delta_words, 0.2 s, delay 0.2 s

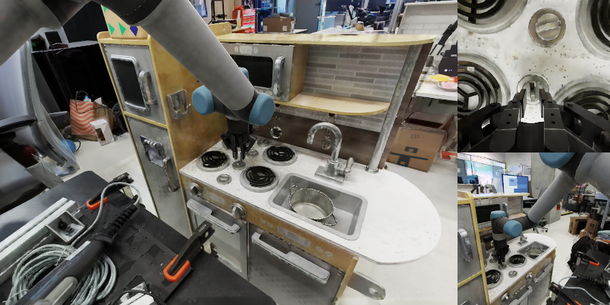R 13 457 684, 0 100 0, 92 0 -39, 18. Camera 571, -3 54 84, 100 5 0

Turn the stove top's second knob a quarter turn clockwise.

R down 6 near 1 tipaway 0 close 1
